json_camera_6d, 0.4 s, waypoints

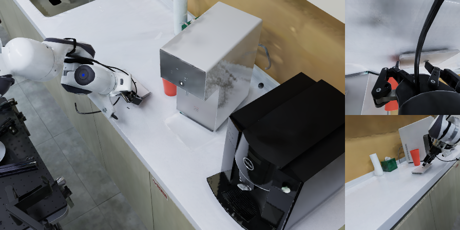R -152 -90 1610, 40 11 91, -66 -66 36, 84. Camera 1193, 0 -65 -76
{"arm": {"position": [-0.152, -0.090, 1.610], "rotation": [-0.643, 0.742, 0.191, -0.656, -0.662, 0.363], "gripper": 0.084}}

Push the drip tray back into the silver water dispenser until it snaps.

{"arm": {"position": [-0.150, -0.085, 1.621], "rotation": [-0.644, 0.735, 0.212, -0.642, -0.670, 0.373], "gripper": 0.084}}
